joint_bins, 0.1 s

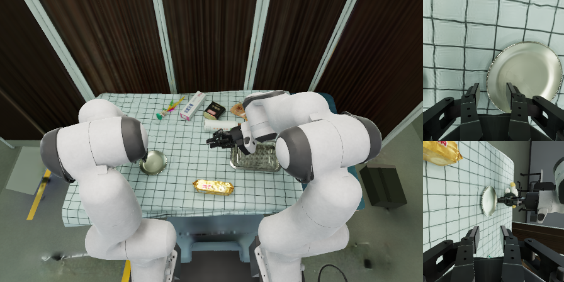R joints 0 7 10 -144 82 120 79, 422 3 169, 0 88 -48, 1 48 88, 30. L joints -1 12 14 -149 -21 157 -13, 416 351 45, 0 -9 -100, 0 -100 9, 38. Camera -154 18 1123, 52 -1 -85, -3 -100 -1

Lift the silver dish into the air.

128 128 128 128 128 128 128 91 129 130 127 128 127 129 129 115
